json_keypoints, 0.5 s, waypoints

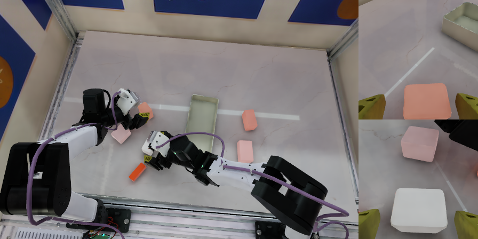R 242 161 39, 29 81 -51, 94 -34 -1, 69. L 381 214 73, 59 -65 -48, -75 -66 -3, 68. Camera 40 59 802, 38 2 -92, 8 -100 1
{"right": {"points": [207.0, 63.4, 99.9, 200.1, 176.0, 39.2, 284.0, 145.3, 38.6]}, "left": {"points": [311.0, 292.3, 131.1, 347.9, 185.0, 72.2, 414.6, 242.9, 74.8]}}

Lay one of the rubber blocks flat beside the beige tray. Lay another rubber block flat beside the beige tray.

{"right": {"points": [208.9, 68.3, 93.4, 205.0, 181.1, 33.2, 287.3, 149.1, 32.7]}, "left": {"points": [308.2, 285.3, 113.6, 345.4, 179.5, 52.2, 410.4, 239.0, 52.3]}}
